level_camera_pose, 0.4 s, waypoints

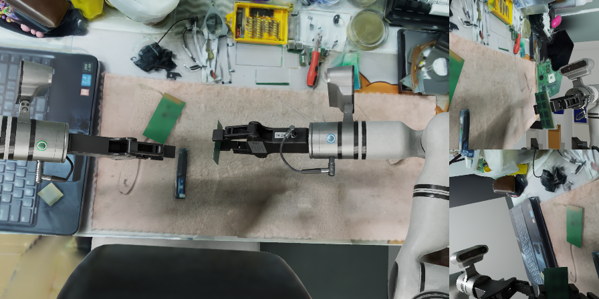R 75 721 108, -93 36 4, 34 90 -27, 31. L -27 693 83, 94 35 -4, 35 -94 -3, 45. Camera 862, 10 99 13, 99 -10 0
R519680277407536504534590473031 L493673271594535496535406497045

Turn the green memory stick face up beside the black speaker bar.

R512674277402521505520597484025 L493669271598520496520402499046
